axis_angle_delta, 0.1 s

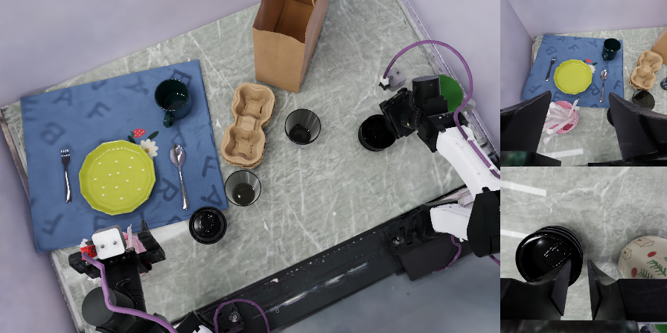R 274 -345 65, 52 10 -85, 19 -98 0, 27. L 242 328 375, 94 -11 -31, -12 -99 0, 86. Camera 66 139 1309, 20 -8 -98, -42 -91 -1

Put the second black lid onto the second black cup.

right position: 0.0 0.0 0.0; gripper: 2.5
left position: 0.0 0.0 0.0; gripper: 8.7
